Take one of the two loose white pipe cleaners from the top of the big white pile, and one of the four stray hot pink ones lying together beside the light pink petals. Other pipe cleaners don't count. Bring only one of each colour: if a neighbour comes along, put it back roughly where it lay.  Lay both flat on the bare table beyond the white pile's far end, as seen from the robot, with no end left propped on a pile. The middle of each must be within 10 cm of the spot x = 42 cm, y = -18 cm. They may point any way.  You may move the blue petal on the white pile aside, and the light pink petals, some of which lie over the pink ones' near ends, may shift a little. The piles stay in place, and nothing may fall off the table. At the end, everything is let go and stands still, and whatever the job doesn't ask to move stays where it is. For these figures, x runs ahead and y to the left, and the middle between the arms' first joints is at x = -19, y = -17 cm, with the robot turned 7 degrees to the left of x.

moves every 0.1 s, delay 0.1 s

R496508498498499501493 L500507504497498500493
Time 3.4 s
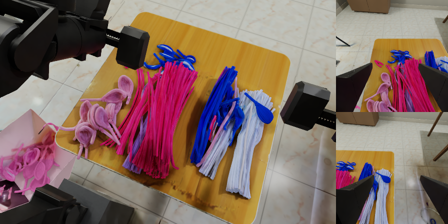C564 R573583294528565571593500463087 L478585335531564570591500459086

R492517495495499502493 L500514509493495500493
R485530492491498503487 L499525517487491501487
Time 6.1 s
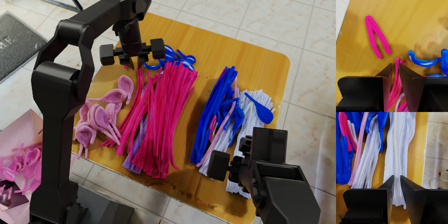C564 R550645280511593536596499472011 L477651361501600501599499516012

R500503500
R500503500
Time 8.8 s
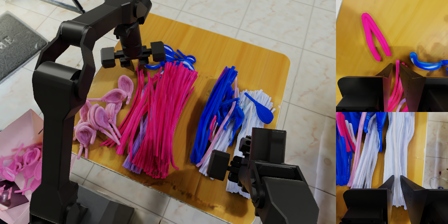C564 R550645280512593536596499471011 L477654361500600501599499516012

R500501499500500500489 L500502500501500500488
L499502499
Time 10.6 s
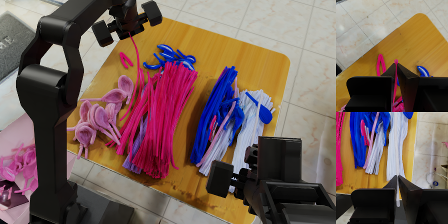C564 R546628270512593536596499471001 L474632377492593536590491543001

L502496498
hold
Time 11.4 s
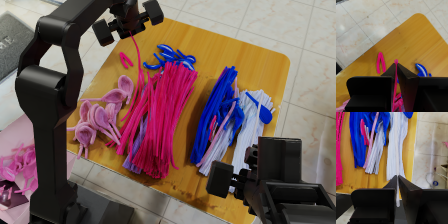C564 R546628270512593535596499471001 L475630376492593536590491543001

R511501535502489498500
R513501546502486497500
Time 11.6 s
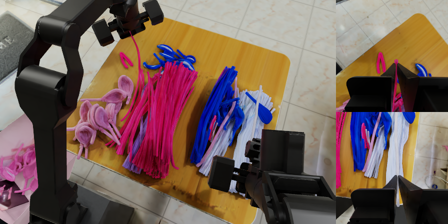C564 R548628275511592537597498476001 L475630376492593537590491543001

R516501556502483496500
R518501561502481496500
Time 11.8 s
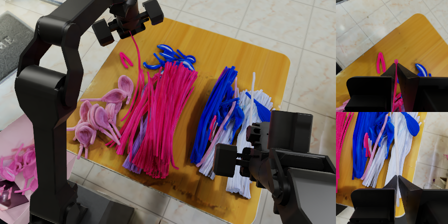C564 R551629284508592539599497486001 L475630376492593537590491543001

R519502563502480497500
R518502562503480496500
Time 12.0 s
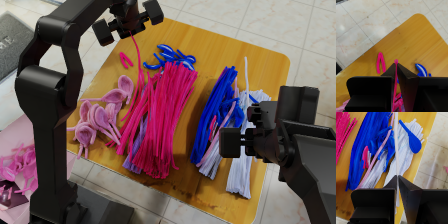C564 R554630297505591541600495500001 L475630376492593537590491543001

R518503562502480496500
R518502563502481496500
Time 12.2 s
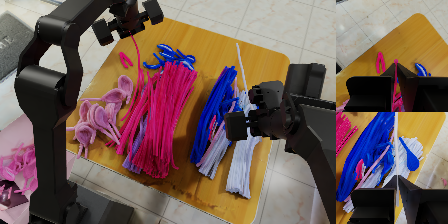C564 R558630309501590543599492514001 L475630376492593537590491543001

R519502562502481496500
R519502562503480496500
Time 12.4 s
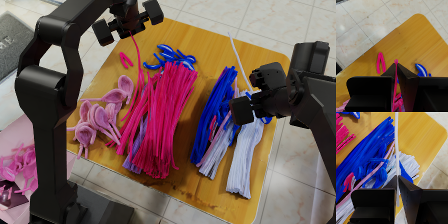C564 R561631321497590544596490527001 L475630376492593537590491543001

R517506558502480496500
R515507554502480496500
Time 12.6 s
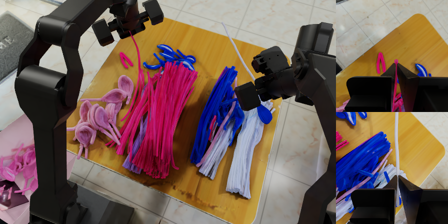C564 R565632334493589545591487540001 L475630376492593537590491543001

R512519539498487498500
R509527527495494499500
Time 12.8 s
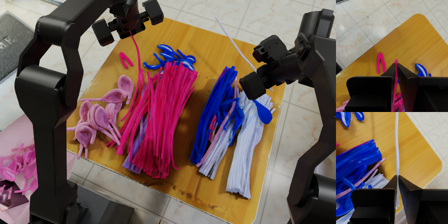C564 R568635343489589544585485551001 L475630376492593537590491543001

R505534513493499500500
R502534506494500499500
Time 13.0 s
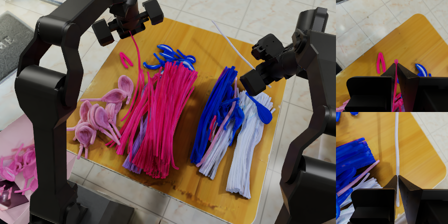C564 R569641348487591540583488554001 L475630376492593537590491543001

R501527502496500500500
R500521501497500500500
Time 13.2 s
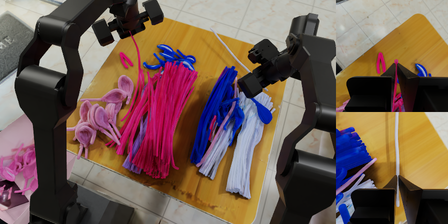C564 R570648348488592536583490555001 L475630376492593537590491543001

R500509500
R500504500
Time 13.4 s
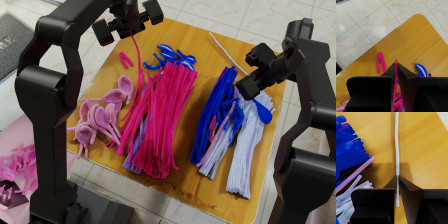C564 R569651348488593535583491555001 L475630376492593537590491543001

hold
hold
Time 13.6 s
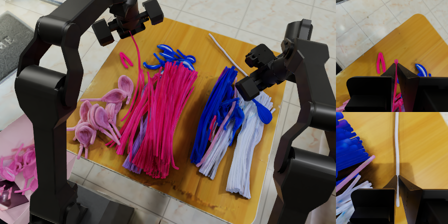C564 R569652348488593535583491555001 L475630376492593537590491543001

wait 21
R500499500500500500514
R500498500500500500513
R498489500501501501511
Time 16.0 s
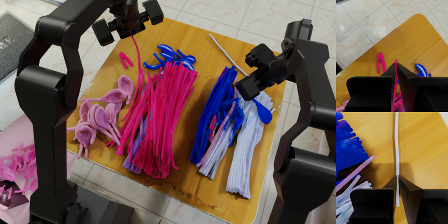C564 R570652348488593535583491555010 L475630376492593537590491543001

R500479499503502501500
R498462496507504500500
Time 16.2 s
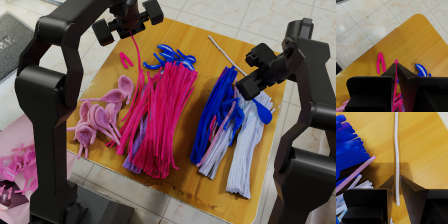C564 R569650348488593535583491554012 L475630376492593537590491543001

R496453492508505500500
R488452478506508503506 L499492496500499498499
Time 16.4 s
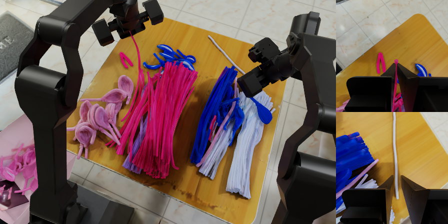C564 R569642347489591540585488551013 L475630376492593537590491543001

R480455465503511505506 L499483492500499497499
R474462456501513506509 L501469486499498495499
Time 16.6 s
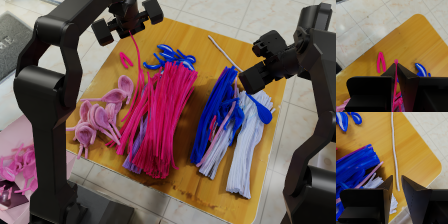C564 R566632343489589544588488546018 L474628375493593537589490544001

R472465454500512506505 L503459481499497493499
R472467452500512507508 L517466477499491490499
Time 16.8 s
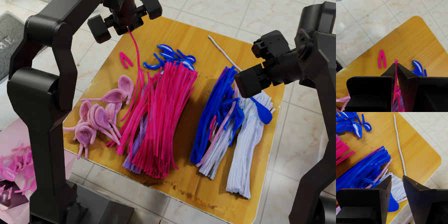C564 R561624334490589545592491538023 L474621373495593536588487545001

R472467452500512507500 L531477475498486489499
R470469452500512506509 L546496474497481489499
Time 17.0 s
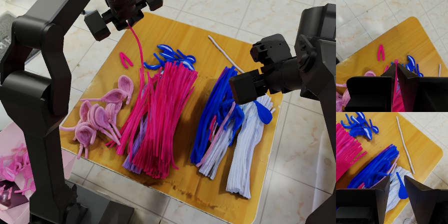C564 R555617324490588546595495530027 L478614368499594535584481552001

R467472453500512506506 L552505474497479489499
R464486459500507504500 L549511477497480490499
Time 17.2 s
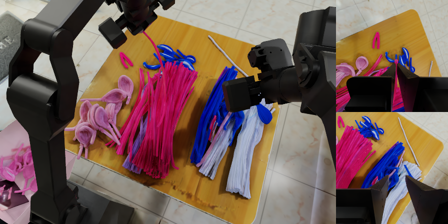C564 R549610315491588547598499522033 L488614363501594533574477563001

R462495467 L543509481498483491499
R470502478 L529507487499488494499
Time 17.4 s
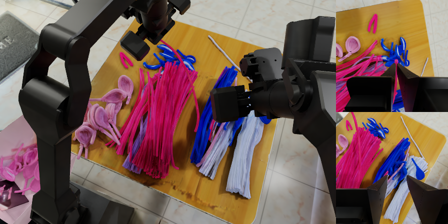C564 R541607307491588547598501518035 L498616358503595532563474573001

R479502486 L521505491499491495499
R490500493 L510502496500496498499
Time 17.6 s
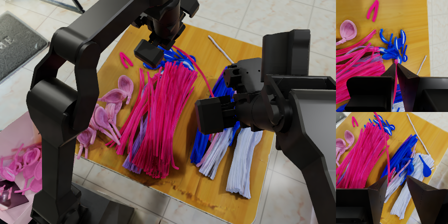C564 R535608303491588547598500518035 L504617355504595531556472578001

R497500497 L503501500
L500499501
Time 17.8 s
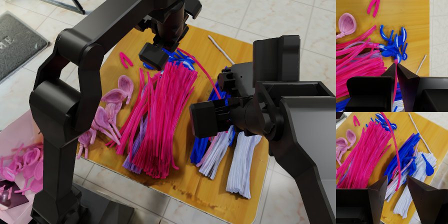C564 R534608302491588547598500518035 L505618355504595531553472580001

hold
hold
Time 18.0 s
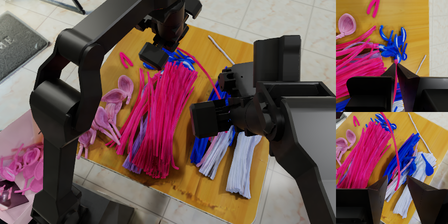C564 R534608302491588547598500518035 L505618355504595531554471579001

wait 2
R501506505499500500495
R501511510499499500495
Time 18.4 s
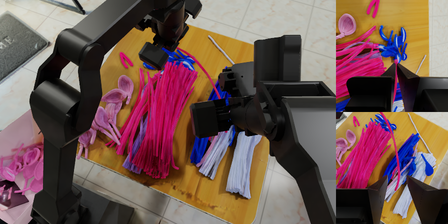C564 R534608302491588547598500517033 L505618355504595532554471579001

R502516514499499500492
R502519516499499500494
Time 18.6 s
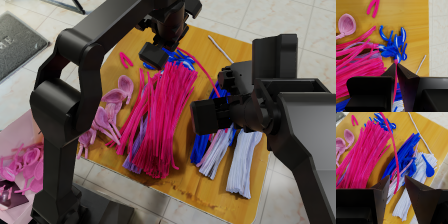C564 R534611305491588547598500518027 L505618355504595532554471579001

R500518513500499500490
R499515509
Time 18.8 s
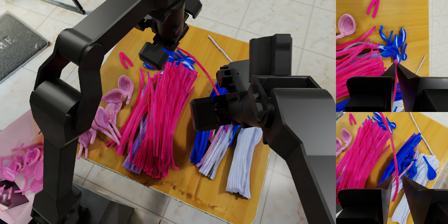C564 R534614308491588546598500518018 L505618355504595532554471579001

R499508505500500500482
R500503502500500500489
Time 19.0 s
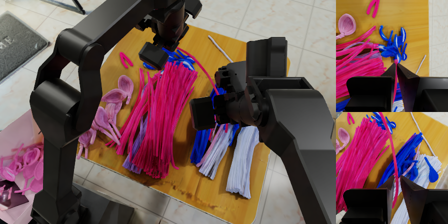C564 R534617309491588547598500519008 L505618355504595532554471579001

hold
hold
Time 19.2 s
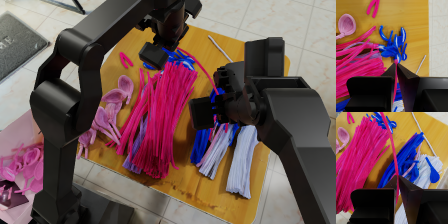C564 R534617309491588546598500519002 L505618355504595532554471579001

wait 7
L500500500500500500521
L500499499499500500521
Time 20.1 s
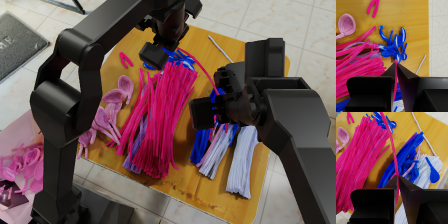C564 R534617309491588546598500519002 L505618355504595532554471579003

L499491495500500500524
L498482491500500500505
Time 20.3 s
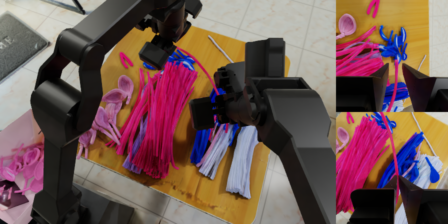C564 R534617309491588546598500519002 L505617354504595531554472580024

R509503506 L485479491500500499509
R517505513 L474481492500500500505
